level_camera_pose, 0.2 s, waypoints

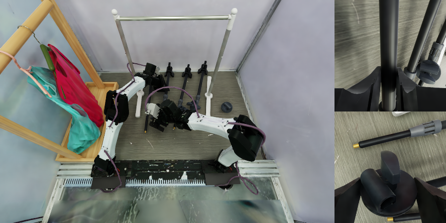R -64 734 359, -69 64 33, 28 -18 94, 75. L -13 777 614, 61 70 36, 76 -65 -1, 21. Camera 849, -1 87 49, 100 1 0
R484683340431564533528482594075 L497694404561570536576435499021

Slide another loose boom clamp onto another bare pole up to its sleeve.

R484684341431564533528482594034 L497694404562570536575434498000
